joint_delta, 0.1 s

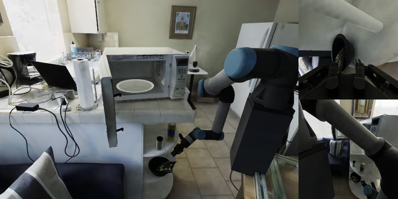R joints -249 34 52 -141 -43 -54, 424 -221 93, 54 63 -55, -22 -53 -82, 36. Camera 251 767 1028, 35 -84 -42, -92 -39 3

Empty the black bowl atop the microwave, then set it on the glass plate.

R556581379481536568500
